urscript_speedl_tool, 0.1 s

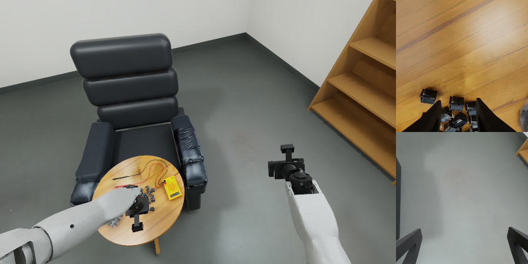R 359 737 429, 11 62 78, 99 -17 0, 89. L -269 967 290, 0 100 -1, -98 0 -22, 35. Base. Camera 1022, 0 78 63, 100 0 0

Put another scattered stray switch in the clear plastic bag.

speedl(in_tool([0.000, 0.000, 0.000, 0.00, 0.00, 0.00]), a=5) # right
rq_move(2) # right
speedl(in_tool([-0.022, 0.008, 0.024, 0.00, 0.00, 0.00]), a=5) # left
rq_move(154) # left
set_base([0.000, 0.000, 0.00])
